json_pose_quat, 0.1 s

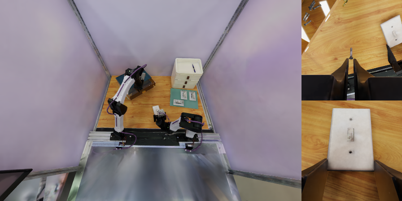R 215 -40 27, 91 26 -32, 28 -96 1, 70. L 359 131 239, 26 -16 -95, -24 -97 9, 5. Camera -158 25 954, 50 1 -86, 2 -100 0
{"right": {"position": [0.215, -0.040, 0.027], "rotation": [0.076, -0.805, -0.116, -0.577], "gripper": 0.070}, "left": {"position": [0.359, 0.131, 0.239], "rotation": [0.063, 0.981, -0.115, 0.142], "gripper": 0.005}}

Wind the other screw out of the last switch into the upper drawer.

{"right": {"gripper": 0.056}, "left": {"position": [0.379, 0.162, 0.251], "rotation": [0.074, 0.952, -0.241, 0.176], "gripper": 0.000}}
